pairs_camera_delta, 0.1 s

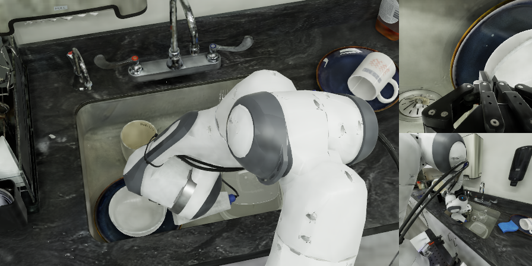R -89 158 1424, -35 42 84, -87 19 -46, 7. Camera 1165, 0 -58 -82

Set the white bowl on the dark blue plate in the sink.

position x=+1 y=-4 z=+0 rotation rx=+1.6 ry=+0.1 rz=-0.7 grip=-7
